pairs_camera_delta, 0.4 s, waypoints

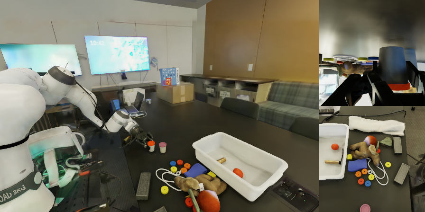R -54 266 859, 72 59 -37, 61 -27 75, 42. Camera 553, -5 -95 -30

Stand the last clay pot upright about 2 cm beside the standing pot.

position x=+2 y=+8 z=+13 rotation rx=-0.3 ry=-1.3 rz=-1.0 grip=-40
